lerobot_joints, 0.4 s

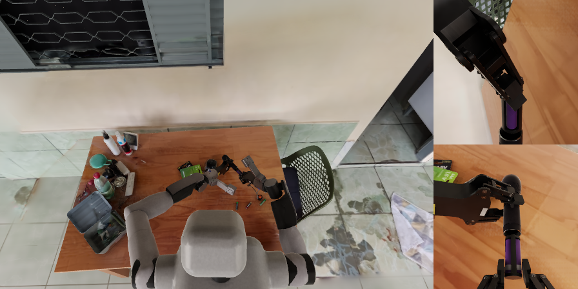R joints 8 20 -9 -107 -2 58 35, 499 -128 104, 61 42 -67, 57 -82 0, 21. L joints -58 24 91 -71 18 5 -1, 581 -69 85, 64 -65 -40, -33 23 -92, 27. Camera -98 1 1250, 57 0 -82, -2 -100 -2
{"right_j1.pos": 7.5, "right_j2.pos": 20.4, "right_j3.pos": -9.4, "right_j4.pos": -107.4, "right_j5.pos": -1.9, "right_j6.pos": 57.5, "right_j7.pos": 35.1, "right_grip.pos": 30, "left_j1.pos": -57.8, "left_j2.pos": 23.7, "left_j3.pos": 90.9, "left_j4.pos": -70.5, "left_j5.pos": 18.4, "left_j6.pos": 5.1, "left_j7.pos": -1.2, "left_grip.pos": 39}

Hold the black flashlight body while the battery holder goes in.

{"right_j1.pos": 9.3, "right_j2.pos": 19.4, "right_j3.pos": -10.5, "right_j4.pos": -105.4, "right_j5.pos": -2.3, "right_j6.pos": 57.2, "right_j7.pos": 34.6, "right_grip.pos": 0, "left_j1.pos": -57.8, "left_j2.pos": 23.7, "left_j3.pos": 90.9, "left_j4.pos": -70.5, "left_j5.pos": 18.4, "left_j6.pos": 5.0, "left_j7.pos": -1.3, "left_grip.pos": 0}
